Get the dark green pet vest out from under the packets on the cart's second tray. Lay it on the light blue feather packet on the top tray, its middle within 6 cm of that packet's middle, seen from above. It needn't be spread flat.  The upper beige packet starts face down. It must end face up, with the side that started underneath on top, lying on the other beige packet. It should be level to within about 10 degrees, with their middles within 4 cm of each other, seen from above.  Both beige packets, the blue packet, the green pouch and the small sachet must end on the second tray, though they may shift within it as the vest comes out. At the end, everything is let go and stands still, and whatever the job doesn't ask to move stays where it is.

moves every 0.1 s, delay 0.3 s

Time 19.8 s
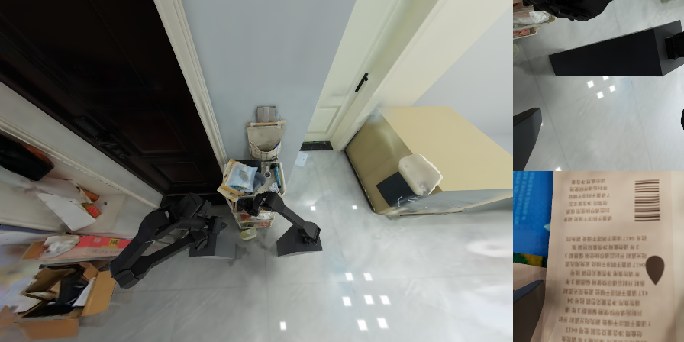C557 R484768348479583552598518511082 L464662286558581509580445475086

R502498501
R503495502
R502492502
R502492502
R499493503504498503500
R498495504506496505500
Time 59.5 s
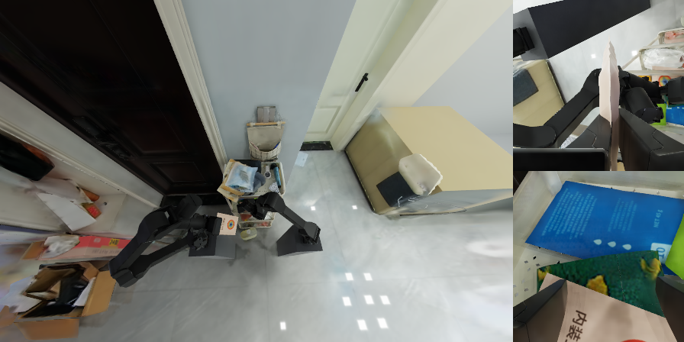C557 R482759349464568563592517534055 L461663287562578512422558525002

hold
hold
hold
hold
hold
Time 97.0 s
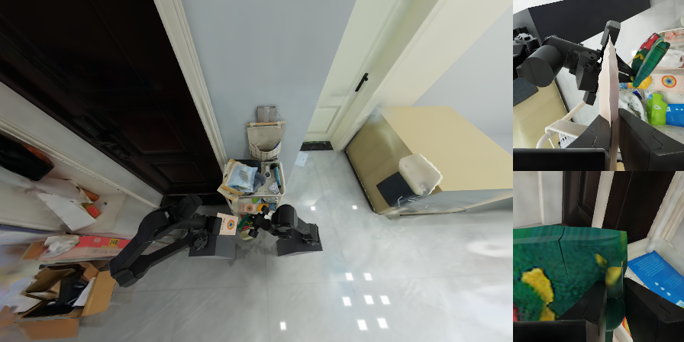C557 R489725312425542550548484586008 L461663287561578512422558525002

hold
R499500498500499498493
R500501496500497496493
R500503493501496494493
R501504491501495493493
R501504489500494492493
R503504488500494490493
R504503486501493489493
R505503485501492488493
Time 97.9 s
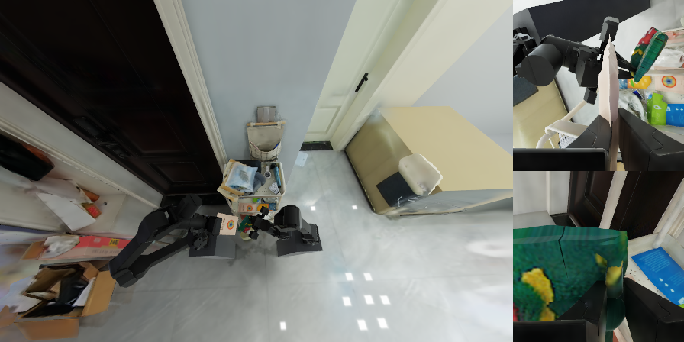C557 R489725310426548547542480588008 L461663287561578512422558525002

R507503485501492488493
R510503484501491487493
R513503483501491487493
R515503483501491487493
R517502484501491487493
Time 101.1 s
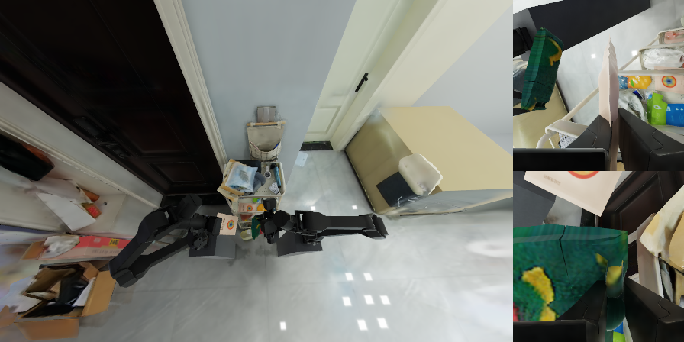C557 R503666297423556530491444582008 L461663287562578512422558525002

R528472502505500506493
R512489500502500503493
R502498500
hold
hold
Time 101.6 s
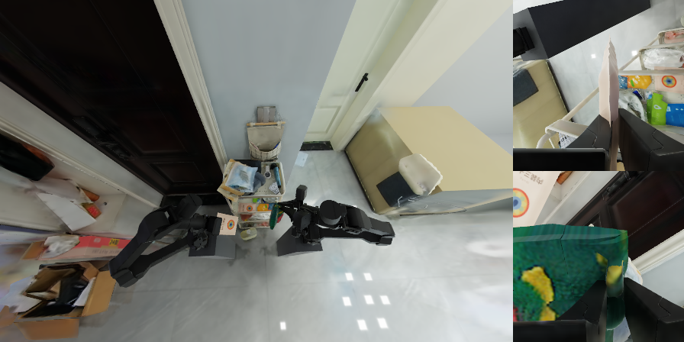C557 R522638299414534537503431572008 L461663287562578512422558525002

hold
hold
R498499501499500500493
R494495505497503500493
R488490512494508500493
R481486519492512501493
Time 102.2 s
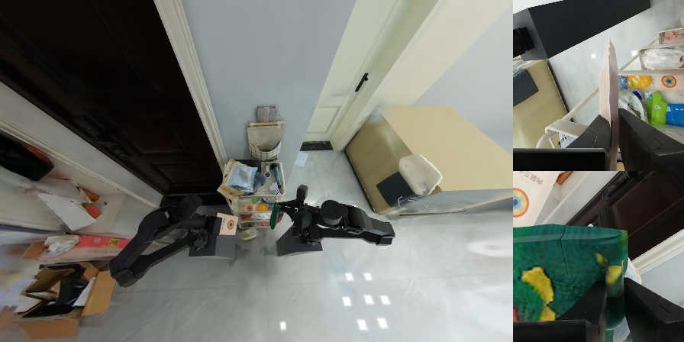C557 R523638299414534537504431572008 L461663287561578512422558525002

R475485527489515502493
R471484535488517502493
R466487542486519503493
R464491550486520504493
R465496556486521505493
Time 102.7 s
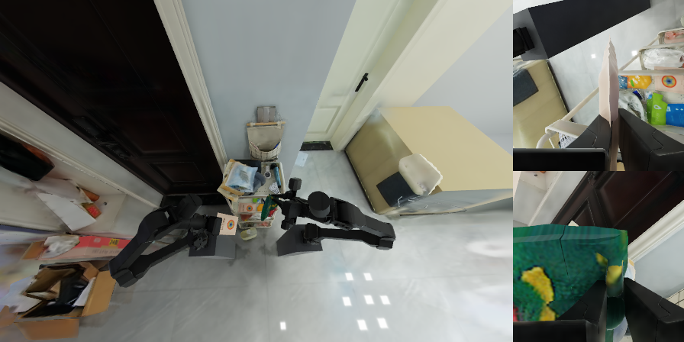C557 R514632308421539547518441579008 L461663287561578512422558525002

R468501562486522505493
R472505563487521506493
R477511563488519506493
R483513559490517505493
R488513551492515505493
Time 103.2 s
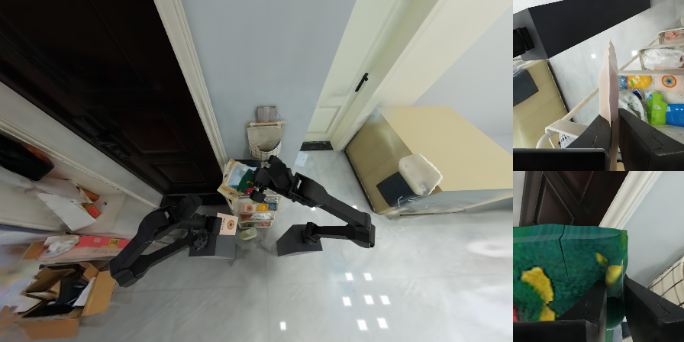C557 R496631335438549562549463579008 L461663287561578512422558525002

R492512539494511504493
R496508524497507502493
R499503510499503501493
hold
hold
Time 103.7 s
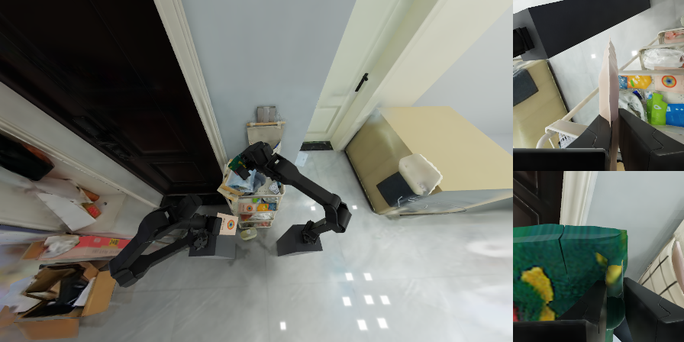C557 R489638360451554569570478567008 L461663287561578512422558525002

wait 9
R501507500495503501493
R501511499491506503493
R501510499492505502493
R501512500492506502493
R502513500491507502493
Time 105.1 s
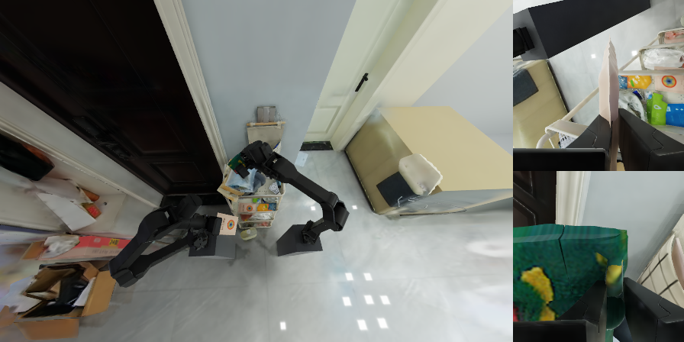C557 R489639362453556568573482565008 L461663287561578512422558525002

R501510499493506502493
R502509499493506503493
R502513500491507503493
R501511500492505502493
R501511499493506501493
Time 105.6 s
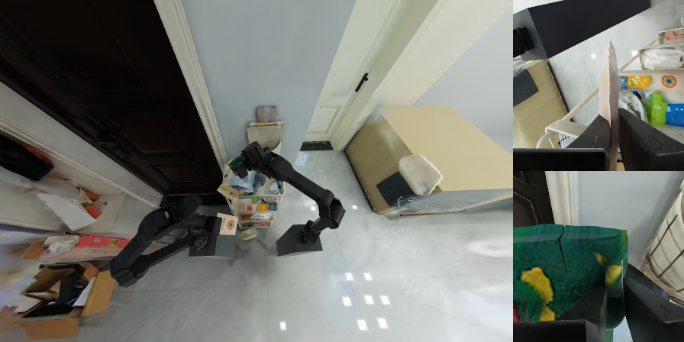C557 R490645361458564565581493559008 L461663287561578512422558525002

R501513497492507501493
R502514497491509502493
R501514498491508501493
R501512497492508501493
R502510497492507501493
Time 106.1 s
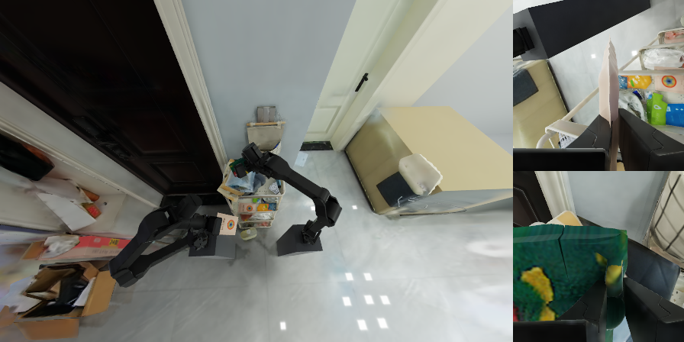C557 R491652361464572560587503549008 L461663287561578512422558525002

R502508498494506501493
R500508498495505501493
R500509498495505501493
R501507498496505501493
R501506499497504501493
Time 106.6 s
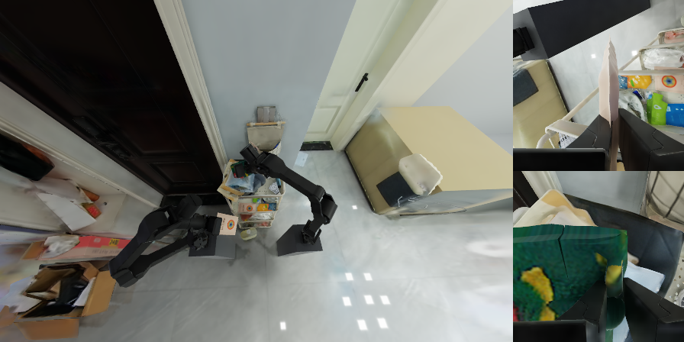C557 R492657360470578554592510537008 L461663287562578512422558525002

R501505499497504501493
R500506498497504500493
R500505498497504500493
R500505499497503500493
R501504499497503501493
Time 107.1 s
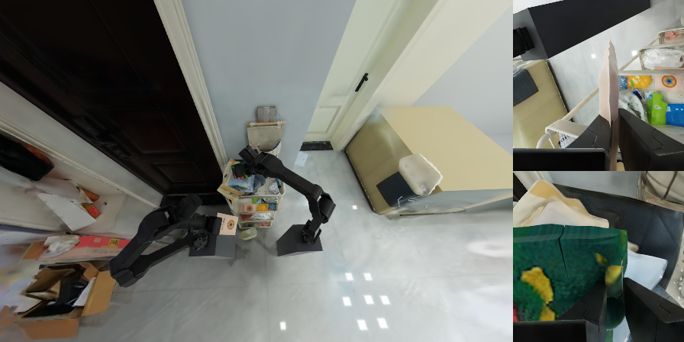C557 R492660359473581552595513529008 L461663287562578512422558525002

R500504499498502501493
R500504499499502500493
R500504500
R500504500499501500493
R500505499
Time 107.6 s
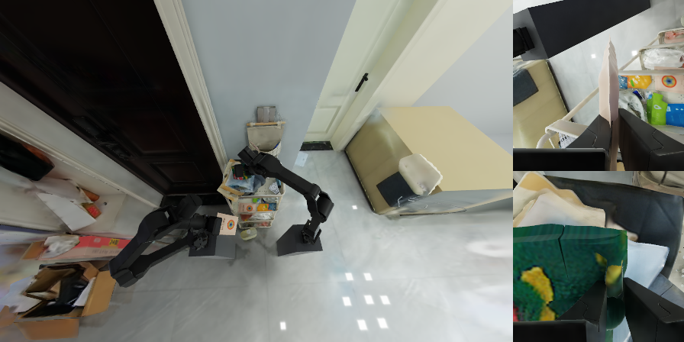C557 R492662358475583550596515523008 L461663287562578512422558525002

R500504500
R500504500499501500493
R500504500
R500503500499501501493
R500502499
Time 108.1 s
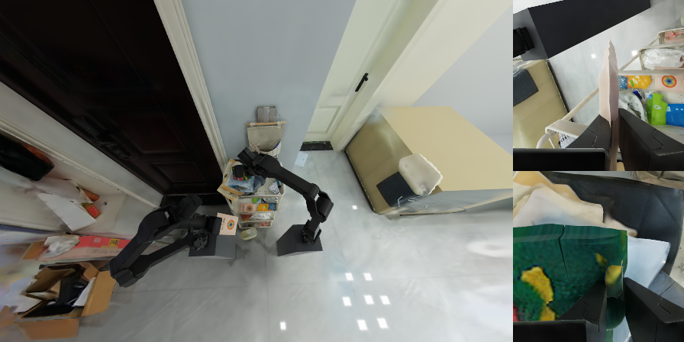C557 R492665358476584549596515522008 L461663287562578512422558525002

hold
hold
hold
hold
hold
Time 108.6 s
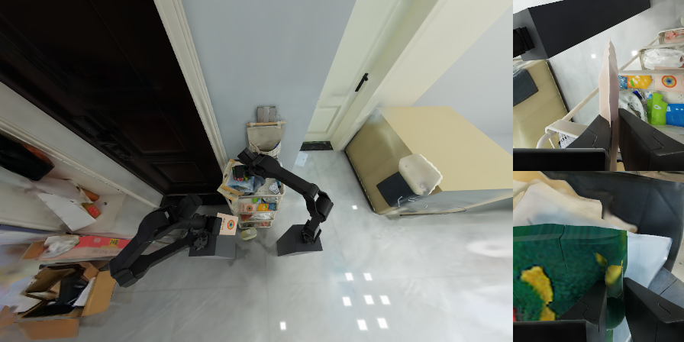C557 R493666358476585548597516520008 L461663287562578512422558525002

hold
R500501500500501500540
R500501500500500499540
R500500501500500499540
R500500500500500500540
R500500500500500500532
R499501500500500500521
hold
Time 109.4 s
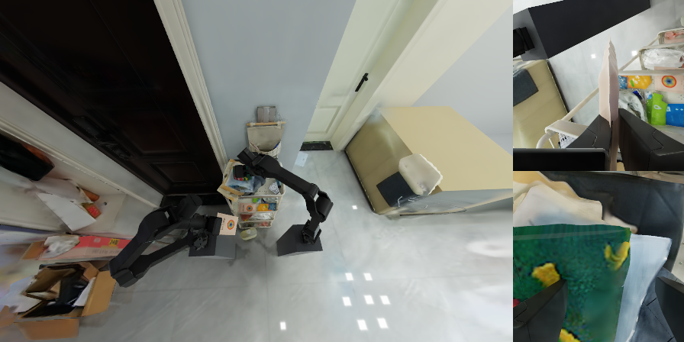C557 R492665358476584548597516520059 L461663287561578512422558525002

hold
hold
hold
hold
hold
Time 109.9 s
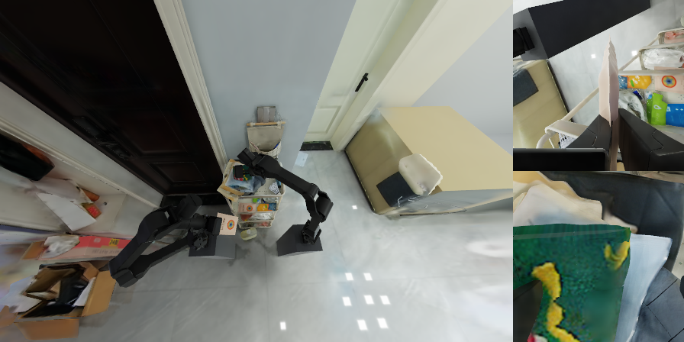C557 R492666358477585548597516520086 L461663287561578512422558525002

hold
R501493498
R502488496
R501491498
R501491498
R502488497
R501490498
R501491497
R501489497
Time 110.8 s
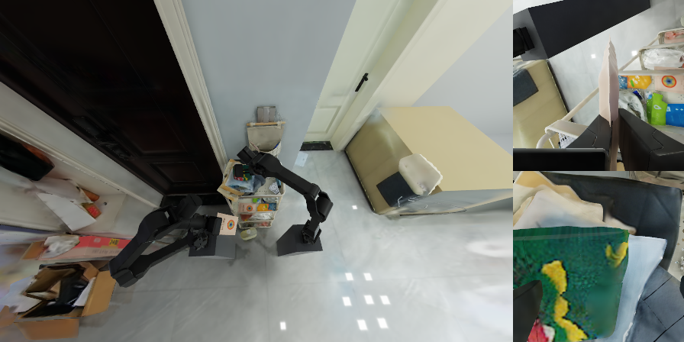C557 R493661357476584548597516520086 L461663287561578512422558525002

R501491498
R500497499
hold
hold
hold
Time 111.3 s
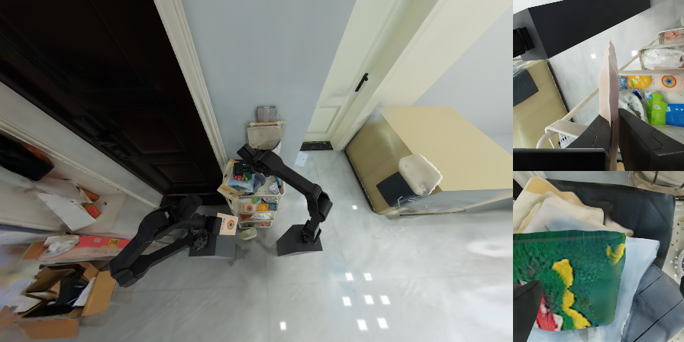C557 R493657356476584548597516520086 L461663287561578512422558525002

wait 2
R500499499501499500500
R497495497503497502500
R493490494506494505500
R490484490509492508500
R488479486511489510500
R487475482513487511500
R488472479516486512500
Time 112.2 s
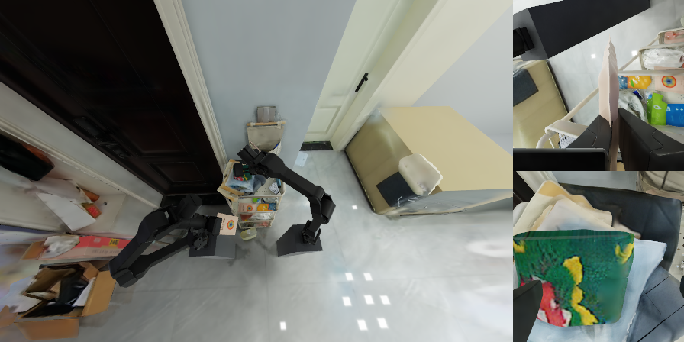C557 R492654354470581551595519525086 L461663287561578512422558525002

R489470475517486514500
R493469472518486515500
R497468470519486515500
R500469469519487515500
R504471470518488515500
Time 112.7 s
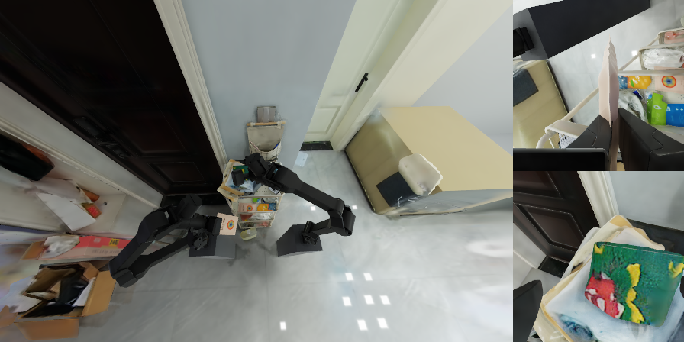C557 R486642345446560558583527549086 L461663287561578512422558525002

R507474471517490514500
R510478473516491513500
R510480475514493512500
R511485480511495509500
R508489485508496507500
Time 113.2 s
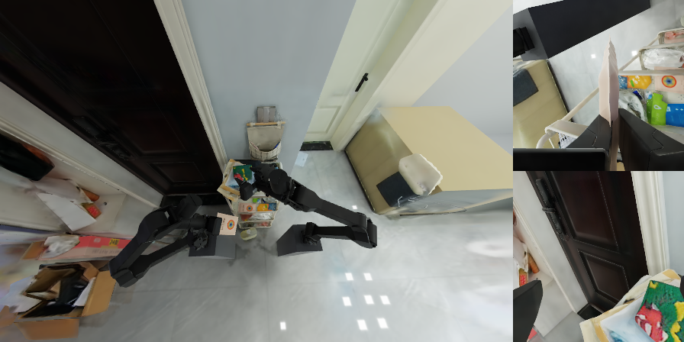C557 R487626329420520556560527575086 L461663287561578512422558525002

R506494492505498504500
R502498497
hold
hold
hold
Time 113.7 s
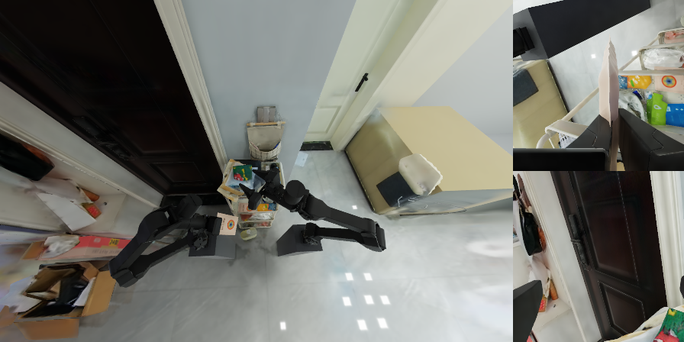C557 R491620321415502552551522583086 L461663287561578512422558525002

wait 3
R497505498501499500500
R488516492503496498500
R478530485505492495500
R471545476508488492500
R470555467510486492500
R474562461512485492500
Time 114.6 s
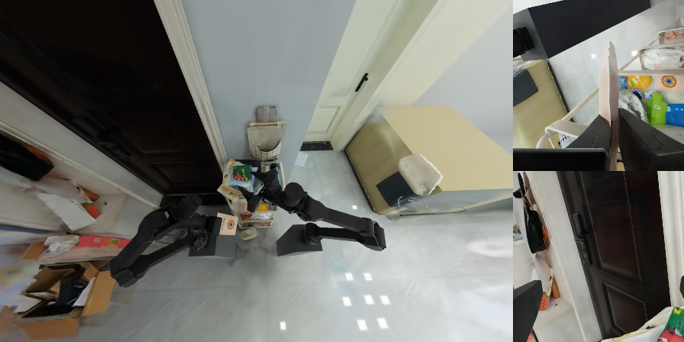C557 R489624319413501549548519585086 L461663287561578512422558525002

R481564456513484492500
R490563455513484493500
R498556457512485494500
R504547462511487495500
R507535471508490497500
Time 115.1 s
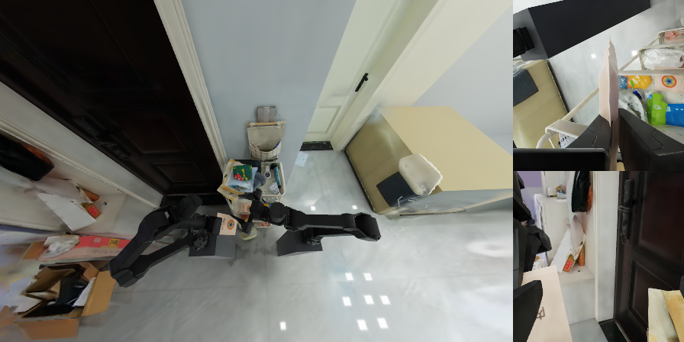C557 R477652301404507526526496597086 L461663287561578512422558525002

R506521482505493498500
R503508494502497500500
hold
hold
hold
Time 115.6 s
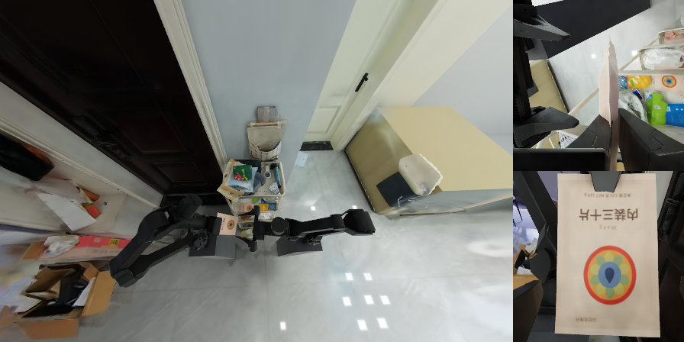C557 R479670286401510509507481598086 L461663287561578512422558525002

hold
R495501500500501503500
R491501501500501506500
R490502502500501507500
R491502503500501507500
R493501502500501505500
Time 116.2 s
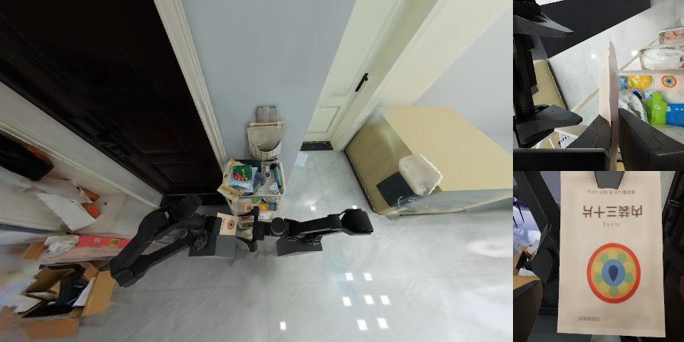C557 R478671286401508509507481598086 L461663287561578512422558525002

R494501501501501504500
R493503501501501504500
R493501502500501505500
R496500501500500503500
R496501501
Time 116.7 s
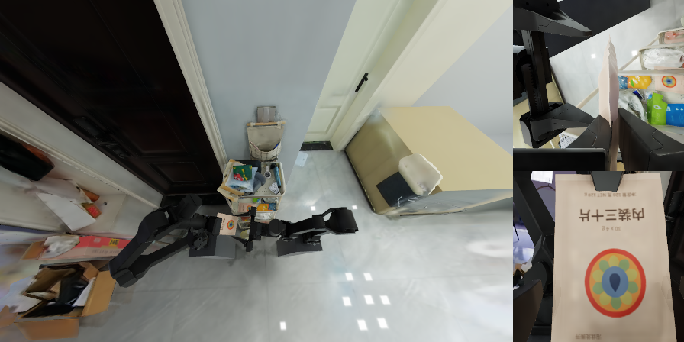C557 R474672287400499510510482598086 L461663287561578512422558525002

R495500501
R495501501
R495500501
R495500501
R496500501
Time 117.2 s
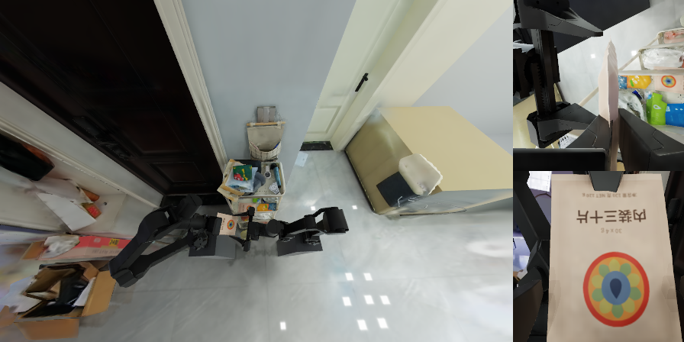C557 R471672287401495511512482598086 L461663287561578512422557525002

R496499500
R496500500
R496501501
R496500501
R495500501
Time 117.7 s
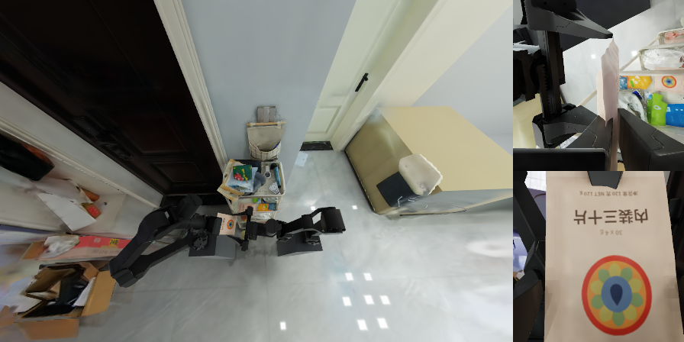C557 R469672288401495511512481598086 L461663287561578511422558525002

R495500500
R496500501
R496499501
R498500500
hold
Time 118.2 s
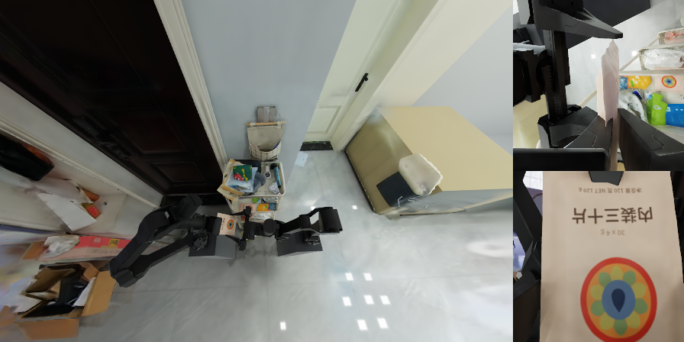C557 R467673288401495511512481598086 L461663287561578511422558525002

hold
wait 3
R499500500500500500495
R500500500500500500495
R500500500500500500492
R500499500500500500495
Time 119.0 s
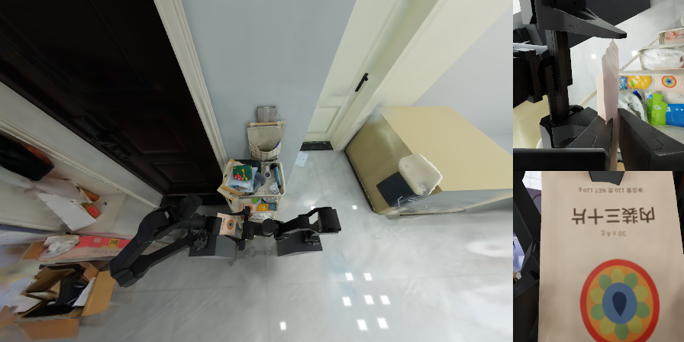C557 R466673288401495511512481598085 L461663287561578511422558525002

R500500501500500500492
R500500500500500500495
R500500500500500500495
R500499501500500501506
hold
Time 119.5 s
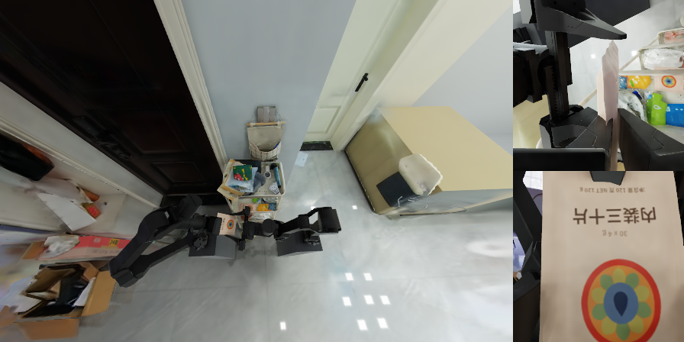C557 R466673288401495511511481598082 L461663287561578512422557525002

hold
hold
hold
L500499500500500499540
L500500499500500500540
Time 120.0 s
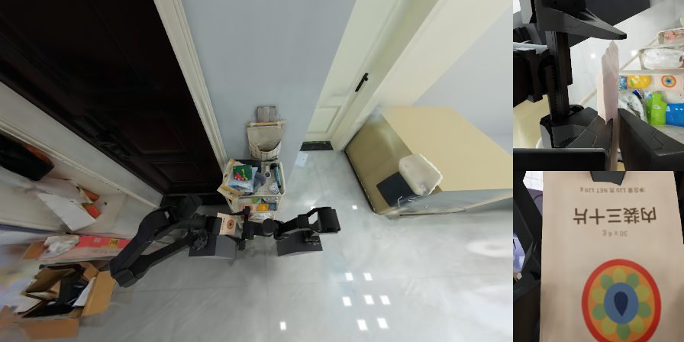C557 R466673288401495510511481598082 L461663287561578512422557525002

L500500500500500500540
L499500500500500500540
L500500500500500500535
L500500499500500500519
hold
hold
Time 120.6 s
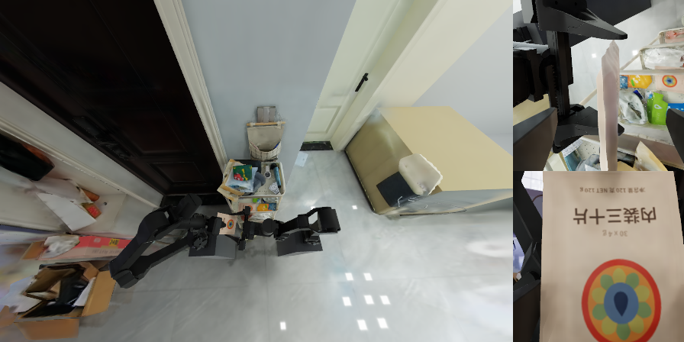C557 R466673288401494511511481598082 L461663287562578511423558526076

hold
hold
hold
hold
R503504501500501499500
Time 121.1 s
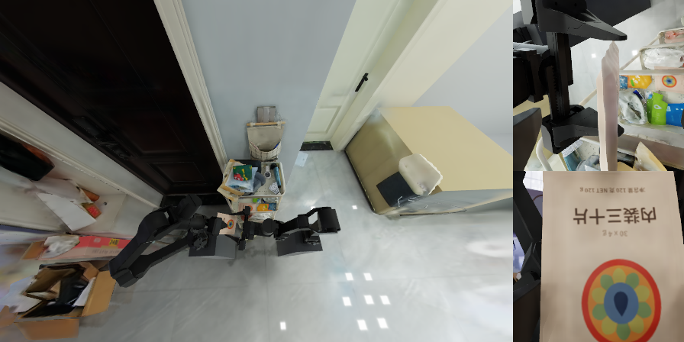C557 R466673288401494511511481598082 L461663287562578512422558525086

R505509500
R506508501499500498500
R506507500
R505507501
R505508501500500499500
R504506501
R504505500500500499500
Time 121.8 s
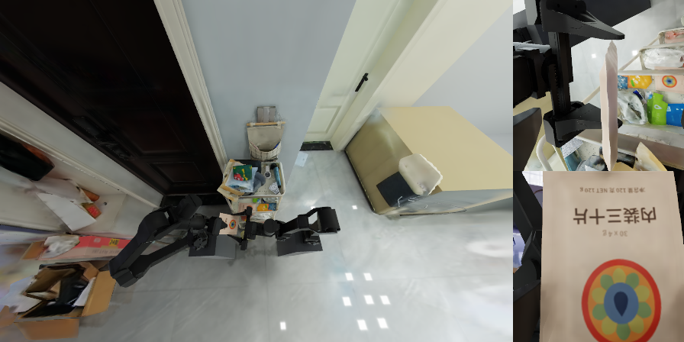C557 R469676288401497511512482598082 L461663287562578512422558526086

R504506501
R504505500500500498500
R503504499
R503504500
R503504500
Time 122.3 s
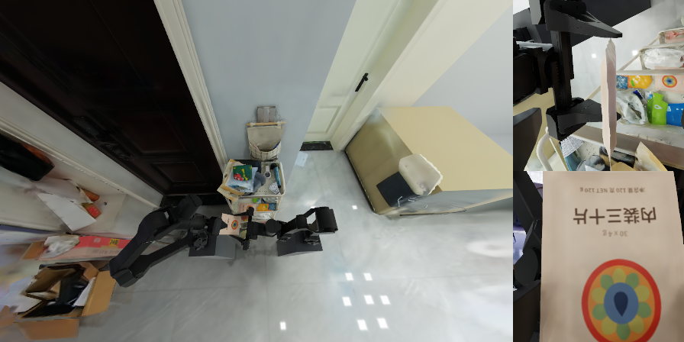C557 R471679289401498511511482598082 L461663287562578512422558526086

R502503500
R502502500
R502503501
R503504501500500499500
R503503501
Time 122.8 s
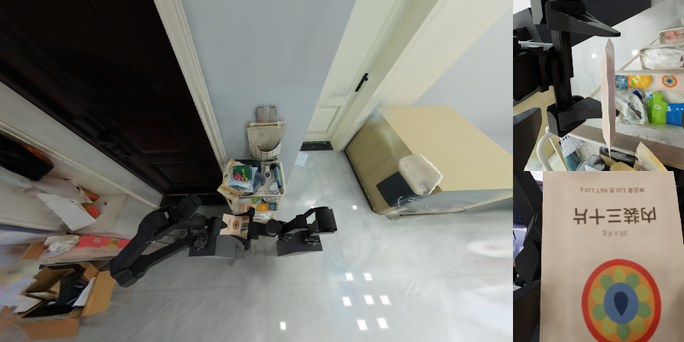C557 R472680289401499511511482598082 L461663287562578512422558526086

R503504500
R502504500500500499500
R502504501
R502504500
R502502500
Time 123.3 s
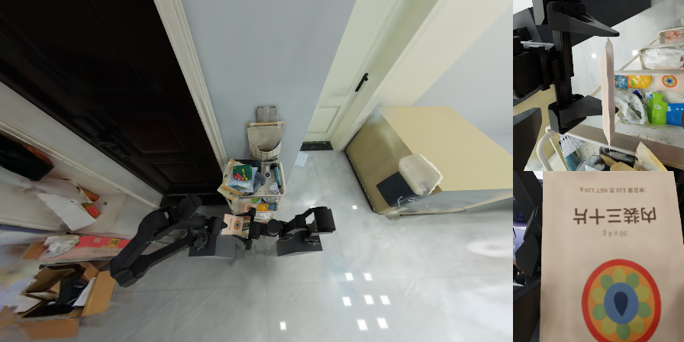C557 R473682289401500511511482598082 L461663287562578512422558526086

R501500500
hold
hold
hold
hold
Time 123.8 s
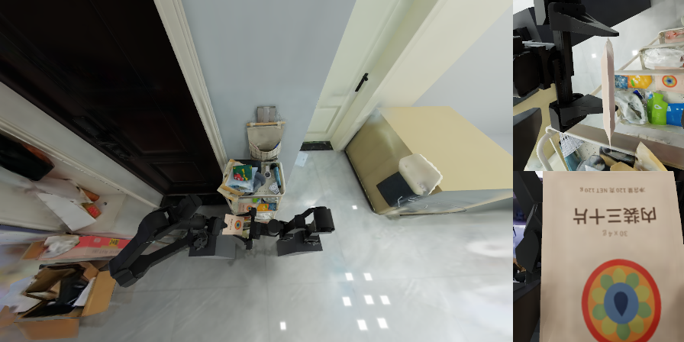C557 R474683289401500511511481598082 L461663287562578512422558526086

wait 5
R498508504498502497500
R494531514492506490500
R492560526486513481500
R498584538482520475500
R509596542481525472500
R521597541483527473500
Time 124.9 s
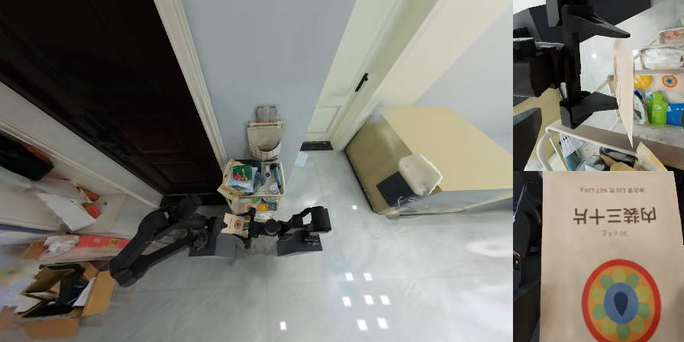C557 R473691293402510516515487598082 L461663287562578512422558526086

R529588535486526476500
R530569527490522481500
R522542517494515488500
R510517507498506495500
R502504501
